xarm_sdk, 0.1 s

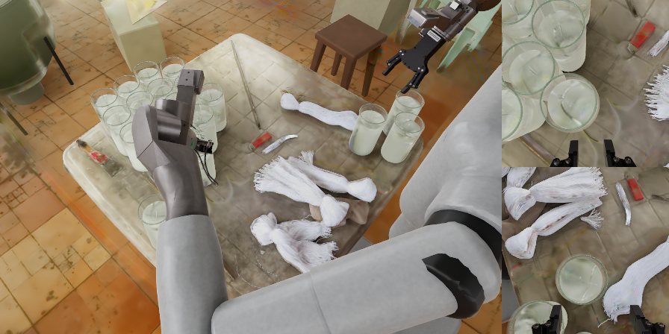R 282 -305 240, 21 55 -81, 94 -34 0, 69. L 505 196 204, 30 -40 -87, -80 -60 1, 26. Camera 66 468 857, 40 -41 -82, -72 -70 0
right.set_servo_cartesian([282.3, -304.9, 240.5, 179.7, -36.0, 70.0])
right.set_gripper_position(832)
left.set_servo_cartesian([504.8, 195.6, 204.1, 179.5, -30.1, -52.9])
left.set_gripper_position(311)

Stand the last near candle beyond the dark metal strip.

right.set_servo_cartesian([282.2, -304.9, 240.6, 179.7, -36.0, 70.0])
right.set_gripper_position(844)
left.set_servo_cartesian([511.8, 176.7, 205.2, 180.0, -30.0, -55.2])
left.set_gripper_position(319)
